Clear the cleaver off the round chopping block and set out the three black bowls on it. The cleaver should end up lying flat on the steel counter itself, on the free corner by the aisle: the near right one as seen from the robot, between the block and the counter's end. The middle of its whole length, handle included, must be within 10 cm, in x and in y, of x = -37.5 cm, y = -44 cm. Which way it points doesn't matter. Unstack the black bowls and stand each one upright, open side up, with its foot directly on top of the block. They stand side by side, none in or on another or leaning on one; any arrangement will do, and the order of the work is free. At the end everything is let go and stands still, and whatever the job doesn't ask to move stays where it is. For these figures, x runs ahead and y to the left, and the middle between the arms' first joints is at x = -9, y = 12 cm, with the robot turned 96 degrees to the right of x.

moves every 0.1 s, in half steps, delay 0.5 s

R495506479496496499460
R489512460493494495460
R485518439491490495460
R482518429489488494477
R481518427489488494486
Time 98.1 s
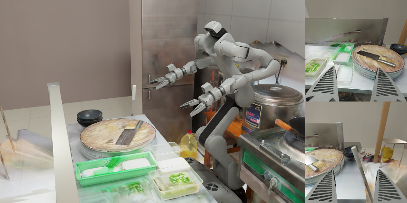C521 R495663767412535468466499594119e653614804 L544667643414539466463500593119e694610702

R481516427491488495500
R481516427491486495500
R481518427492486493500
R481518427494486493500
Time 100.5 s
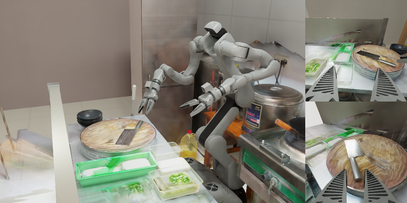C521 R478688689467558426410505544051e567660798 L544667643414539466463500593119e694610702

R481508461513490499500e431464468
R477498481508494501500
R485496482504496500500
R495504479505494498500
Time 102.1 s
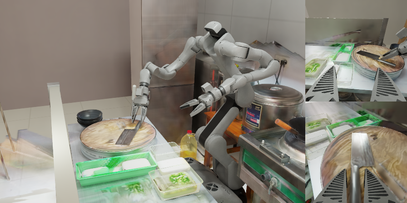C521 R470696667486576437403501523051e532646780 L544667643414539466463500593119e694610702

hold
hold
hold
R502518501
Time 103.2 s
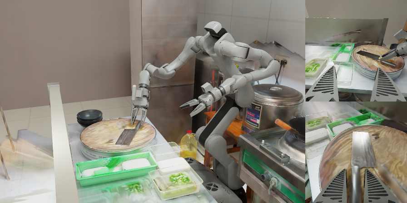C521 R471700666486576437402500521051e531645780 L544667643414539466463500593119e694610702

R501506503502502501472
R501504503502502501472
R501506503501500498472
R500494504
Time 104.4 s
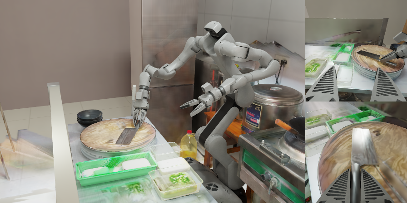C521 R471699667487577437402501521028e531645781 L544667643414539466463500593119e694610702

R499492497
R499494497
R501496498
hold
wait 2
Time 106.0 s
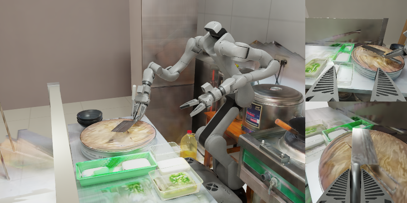C521 R469692675475569432406499534028e541652787 L544667643414539466463500593119e694610702

R519518565496536500490
R514520561497538501490
R512522560496540499490
R512522560498540499490
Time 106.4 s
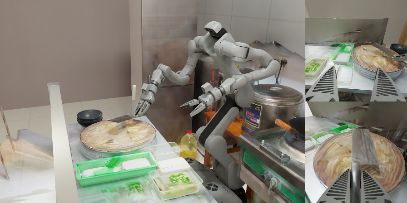C521 R470692689456562435417499555028e563660793 L544667643414539466463500593119e694610702

R510522559498540499490
R515522552498538499490
R515522552499538497490
R511528555500538496490
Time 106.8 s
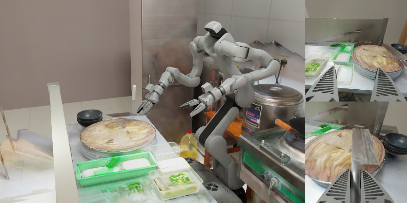C521 R472695703440560447434500575028e585662792 L544667643414539466463500593119e694610702

R509532557500538496490
R503542550501534492490
R498550544503528486490
R485554535504518482490e464502459
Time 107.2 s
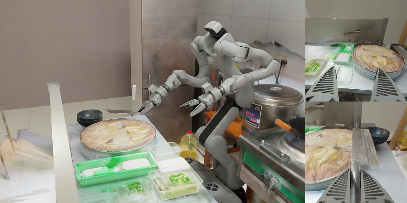C521 R472698715427559466458500591028e602659784 L544667643414539466463500593119e694610702

R479550522503508480490e443512470
R479532509502502488490
R482524504501502492490
R484528503502502490490
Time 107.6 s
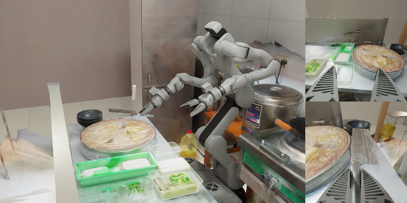C521 R473705727424563485482501598028e610654775 L544667643414539466463500593119e694610702

R485524501501500492490e462510499
R488518498500500494490e467512509
R488516510
R489512507
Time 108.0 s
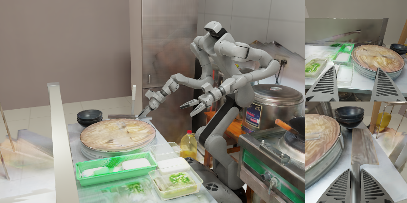C521 R469715731431572491488501599028e603655769 L544667643414539466463500593119e694610702

R490510503
R492510499
R492510499501500498490e481510516
R491508501e480510520
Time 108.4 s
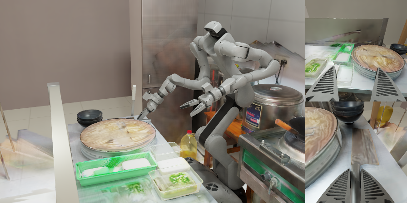C521 R467720731435576492489502599028e596657768 L544667643414539466463500593119e694610702

R486506510
R492504505
R497502503502500501518
R499502502502500501518
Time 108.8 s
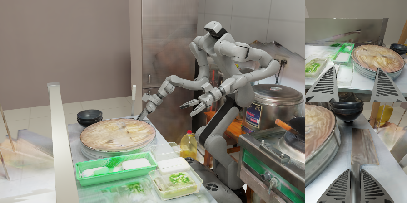C521 R466722731436576492489502599028e595657769 L544667643414539466463500593119e694610702

R499502502502500501517
R501502503
R501502503
hold
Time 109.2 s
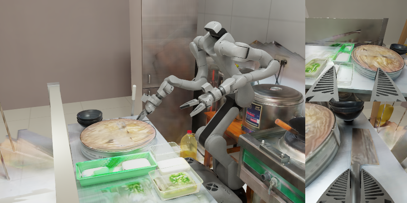C521 R465723731436576492489501599028e592658771 L544667643414539466463500593119e694610702

hold
hold
hold
hold
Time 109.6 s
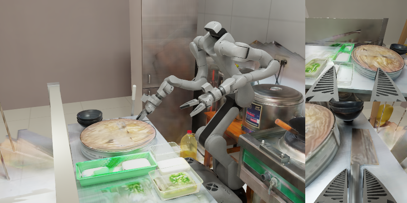C521 R465723732436576492489501599044e592658770 L544667643414539466463500593119e694610702

hold
R500480496
R499458491
R489438479502494505500
R483432470503490510500
R471436468508486514485
R463442467513484518485
R458446465513482522493
R456452464515480523500
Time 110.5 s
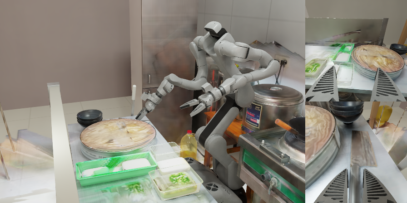C521 R464718731435576493488499599044e591658769 L544667643414539466463500593119e694610702

R454454463515478523500
R452452463515478523500
R449452464518478522500
R448452463518476522500
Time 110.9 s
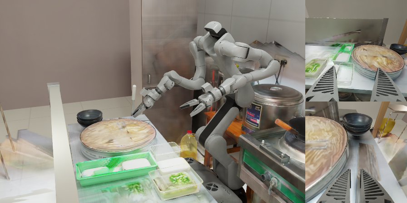C521 R459706724429570490479492597028e586659770 L544667643414539466463500593119e694610702

R446452467518474520500
R443454470521472518500
R441458476524472515500
R441460482525472514500
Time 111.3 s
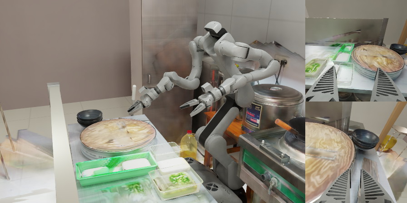C521 R450696714420558485465475590028e576661779 L544667643414539466463500593119e694610702

R440464488526470510500
R440468495528472506500
R442474502529474502500
R443478504528472500500
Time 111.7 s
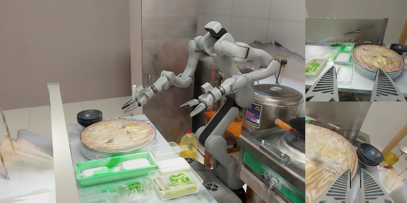C521 R442689707417551477453460579028e563660785 L544667643414539466463500593119e694610702

R442480512529474496500e390416542
R442480519529476496500
R440478522528478493500
R444482524527478491500
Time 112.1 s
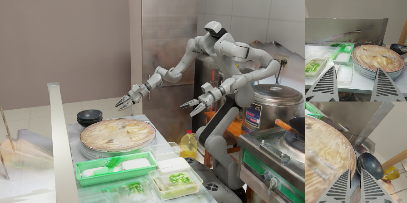C521 R431684703422553468439443556028e541651794 L544667643414539466463500593119e694610702

R443480526527480491500
R445482528527482491500
R450484526528482489500
R452488525528480489500
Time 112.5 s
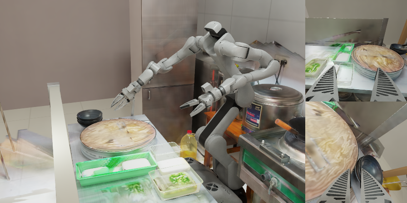C521 R425686705431564466428439532028e524638800 L544667643414539466463500593119e694610702

R466478506515488495500
R473482505512490496500
R483504511516486491500
R479500509516488491500
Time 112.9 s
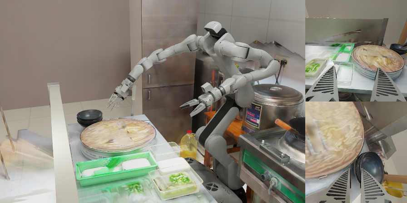C521 R418689711443577472419442507028e511621801 L544667643414539466463500593119e694610702

R485492499508492496500
R491494496508494496500
R494502504508494495500
R491498501508492496500
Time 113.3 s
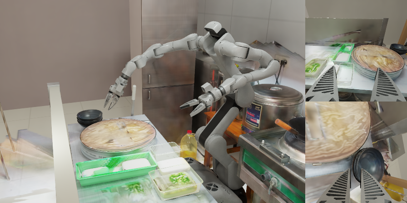C521 R412690716452585479415449489028e506610797 L544667643414539466463500593119e694610702

R493500502508492496500
R496500500506494496500
R496500500506494496500
R495502502508494496500
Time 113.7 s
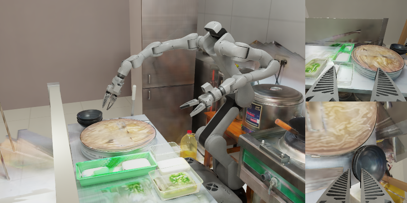C521 R409690718455588482414452482028e504607793 L544667643414539466463500593119e694610702

R496500499505496498500
R500498494
R502498494
R503500497
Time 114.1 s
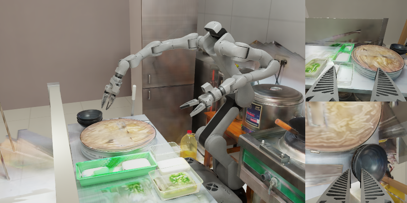C521 R408691719458590485414456476028e503605790 L544667643414539466463500593119e694610702

R503500497
hold
hold
hold
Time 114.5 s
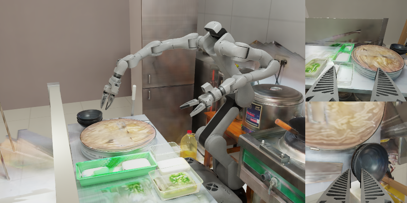C521 R407691719459590487414457473028e503605787 L544667643414539466463500593119e694610702

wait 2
R491518496
R483536494501500498500
R483544494
R488540491
R492528493500500500493
R498516495500500500493
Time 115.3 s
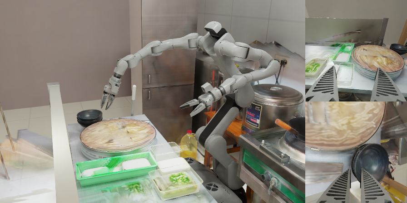C521 R407691719460591487414458473028e503605786 L544667643414539466463500593119e694610702

R499506497500500500474
R498504499500500500479
R500502500500500500495
R500502500500502500495
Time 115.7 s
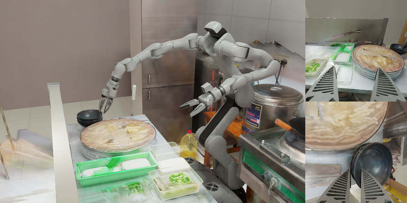C521 R403698718460591487413458472027e504608779 L544667643414539466463500593119e694610702

R500502500498502499495
R499492502
R500482500
R499462497
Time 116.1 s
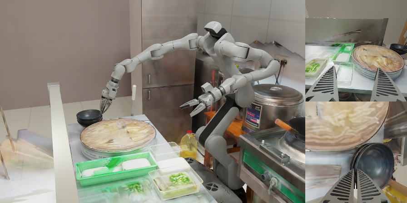C521 R403699718460591487413459472005e505609777 L544667643414539466463500593119e694610702

R497448497
R494446498
R494450498
R496468499
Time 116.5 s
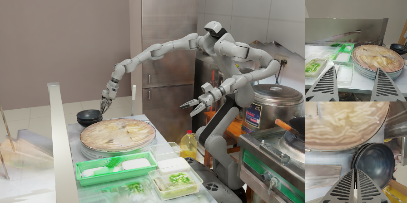C521 R403699718461591488413459472005e505609778 L544667643414539466463500593119e694610702

R496484499
R496492499
R497492497
R497492497
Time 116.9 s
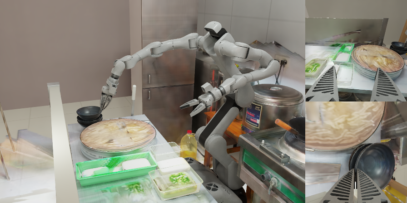C521 R404692718461591488413459472005e503605780 L544667643414539466463500593119e694610702

R498494495
R499496497
hold
hold
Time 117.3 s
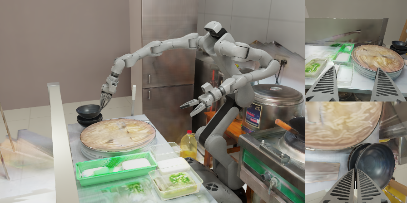C521 R403689718461591488413459473005e503604781 L544667643414539466463500593119e694610702

hold
hold
R511488487500496500495
R521478474500494500495
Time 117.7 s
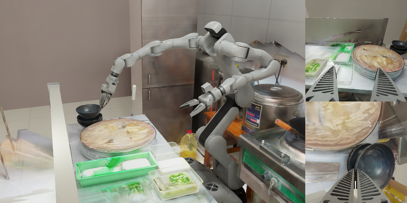C521 R403689718461591487413459473005e503603781 L544667643414539466463500593119e694610702

R529474462502492501495
R534474455502492501495
R537482452501490503495
R540490451501488503495
R540498451502488501495
R537502452502490501495
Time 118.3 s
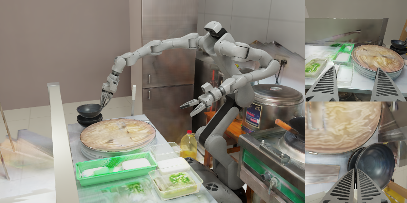C521 R406686714461591486414459471005e502602781 L544667643414539466463500593119e694610702

R541504447502490501495
R543506448502488501495
R543506448502488501495
R542506450502490501495
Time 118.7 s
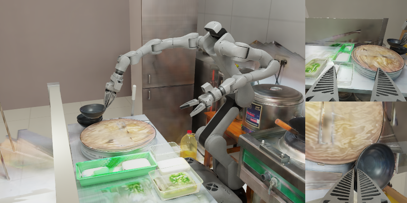C521 R414682703462591483416459465005e502600781 L544667643414539466463500593119e694610702

R543508448502488501495e509516476
R543508448502488501495e509516476
R548512445500488500495
R546508445500488500495
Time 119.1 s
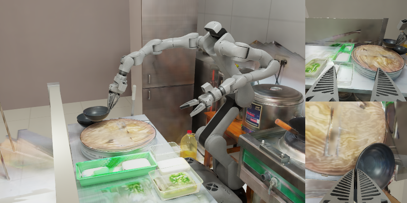C521 R422682692464591480419459459005e502601777 L544667643414539466463500593119e694610702

R542506445502490501495
R542506445502490501495
R543506448502488501495
R542508450502488501495
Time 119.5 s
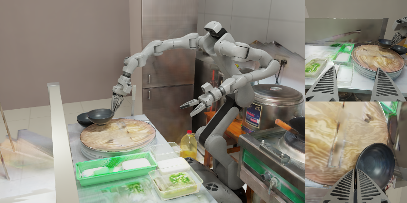C521 R431682682465591478422459453005e504602772 L544667643414539466463500593119e694610702

R543508448502488501495
R543508448502488501495
R543508448502488501495
R539510453502490501495
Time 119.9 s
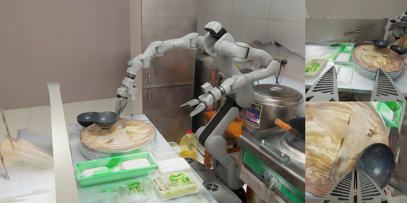C521 R440682670467591475426459447005e505602766 L544667643414539466463500593119e694610702

R528510470502494501495
R521514478502494501495
R518518481
R518520481499494502495
